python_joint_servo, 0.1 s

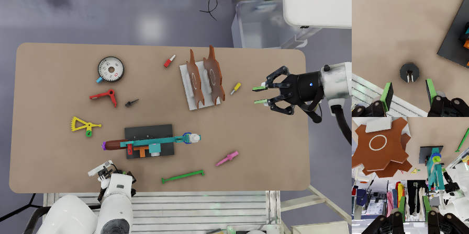R joints -65 24 72 -97 27 103 85, 598 -277 308, -6 75 -66, -100 -9 0, 27. L joints -22 -18 -22 -157 14 142 -87, 319 168 59, 21 15 -97, 57 -82 0, 54. Camera 476 10 1020, 8 -6 -99, 0 -100 6
right.servo_j([-1.139, 0.424, 1.253, -1.686, 0.463, 1.804, 1.477])
right.gripper.move(0.027)
left.servo_j([-0.376, -0.320, -0.386, -2.735, 0.249, 2.478, -1.524])
left.gripper.move(0.054)

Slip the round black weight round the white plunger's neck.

right.gripper.move(0.028)
left.servo_j([-0.366, -0.302, -0.389, -2.741, 0.269, 2.500, -1.536])
left.gripper.move(0.055)
